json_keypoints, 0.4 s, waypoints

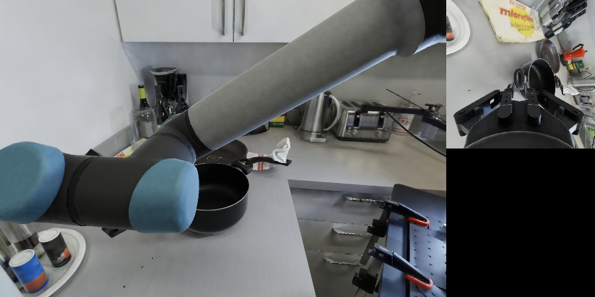R 633 344 597, 36 -59 -72, -7 -79 61, 26. Camera 276 529 921, 55 -70 -45, -79 -62 0
{"arm": {"points": [590.1, 415.1, 683.0, 635.0, 361.7, 582.7, 631.6, 325.9, 610.6]}}

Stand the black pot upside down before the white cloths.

{"arm": {"points": [594.0, 426.0, 659.1, 638.7, 362.8, 563.6, 634.9, 325.4, 601.5]}}
